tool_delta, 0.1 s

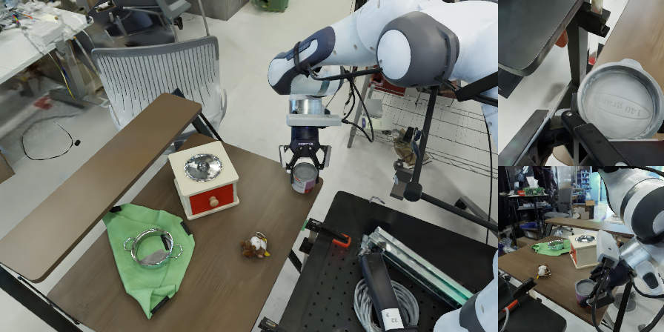R 152 789 668, 0 72 -70, -100 -1 -1, 65. Camera 829, 0 74 68, 100 0 0

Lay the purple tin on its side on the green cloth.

R512499495501502500460
